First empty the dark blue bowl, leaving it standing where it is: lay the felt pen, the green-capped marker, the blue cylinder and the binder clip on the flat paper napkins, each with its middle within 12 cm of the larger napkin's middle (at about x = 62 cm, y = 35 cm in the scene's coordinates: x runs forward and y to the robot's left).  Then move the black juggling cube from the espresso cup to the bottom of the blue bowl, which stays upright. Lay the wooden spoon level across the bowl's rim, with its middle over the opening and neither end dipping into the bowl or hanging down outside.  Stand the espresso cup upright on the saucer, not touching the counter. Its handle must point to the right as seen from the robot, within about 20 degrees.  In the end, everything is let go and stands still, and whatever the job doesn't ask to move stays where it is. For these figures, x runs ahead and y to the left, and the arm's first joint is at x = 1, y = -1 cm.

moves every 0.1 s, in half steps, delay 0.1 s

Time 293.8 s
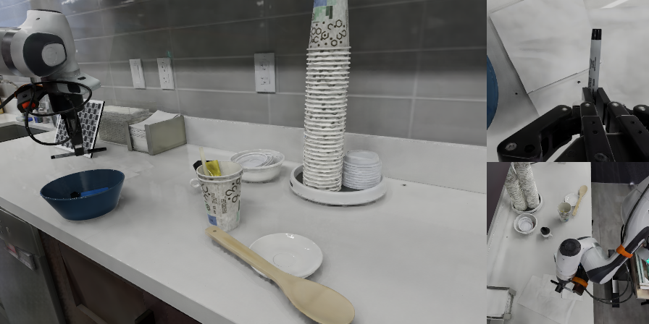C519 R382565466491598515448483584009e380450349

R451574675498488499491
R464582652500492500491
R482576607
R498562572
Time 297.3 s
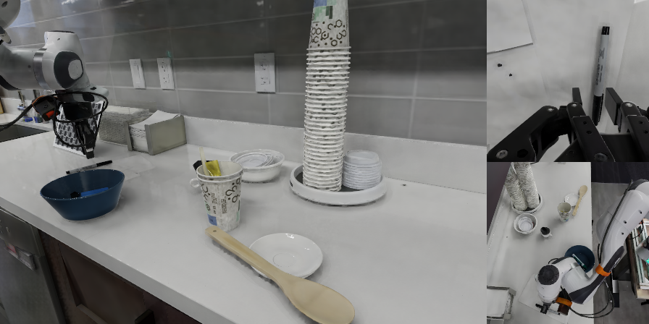C519 R378570483493599514433485573040e384461362

R539452312504456486500
R539454312506454485500
R539452314506454485500
R540448318507454483500
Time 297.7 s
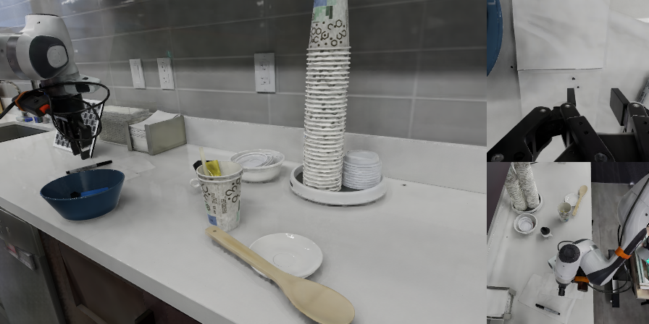C519 R385565461496599513420489559041e380448346

R541446321507454483500
R541448331507456481500
R541450339509456482500
R534474379508464484500
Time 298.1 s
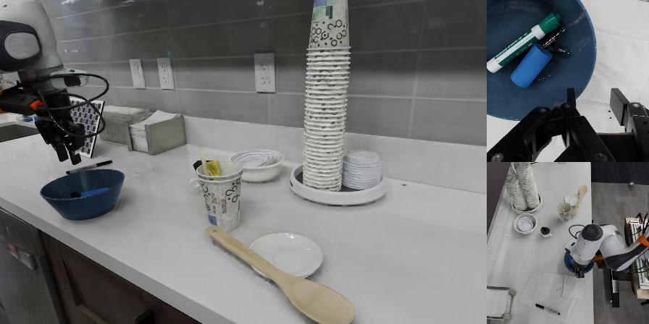C519 R391561435500599512409495541041e368439326

R529498415510472486500
R515504460508482492500
R503502490507488496500
R497492512508490500500
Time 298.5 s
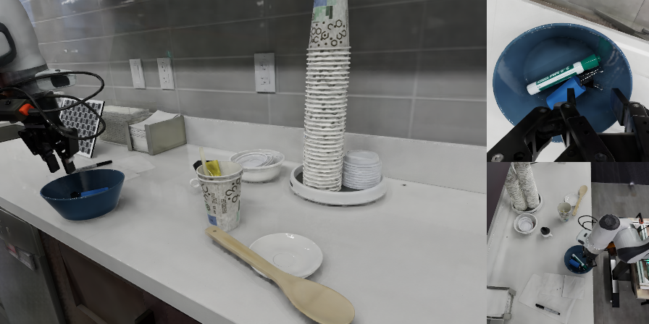C519 R396561419505599513405501531041e358437314

R496486522508492500500
R495484526508492500500
R495482526508494500500
R494484521506494502500
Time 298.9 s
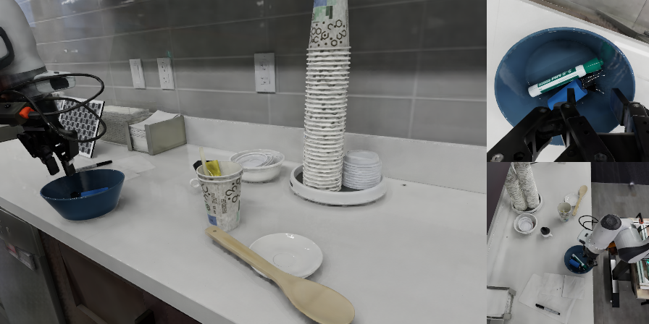C519 R396561419506599515404501529041e358437314

R493488517
R494492513
R498496508
R499500504
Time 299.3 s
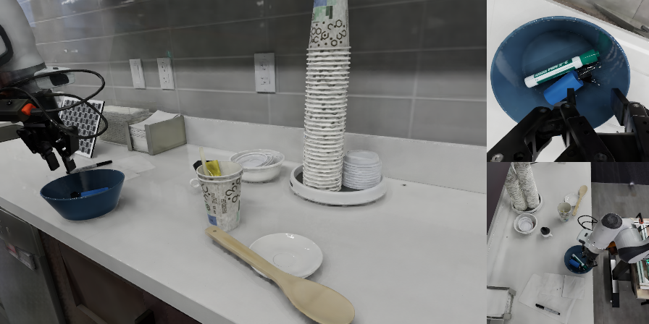C519 R396559421505598517404501527041e357437313

hold
R500504500
R500504500
R498504499
R498504499
R498504499
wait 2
